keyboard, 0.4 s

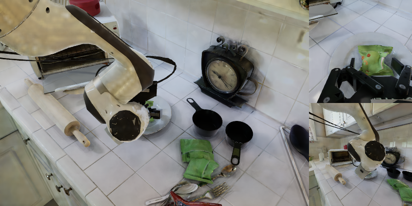R -46 628 658, 4 61 79, 100 0 -6, 87. Camera 659, 0 67 74, 100 0 0

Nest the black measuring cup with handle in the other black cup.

> d1 r35 s17
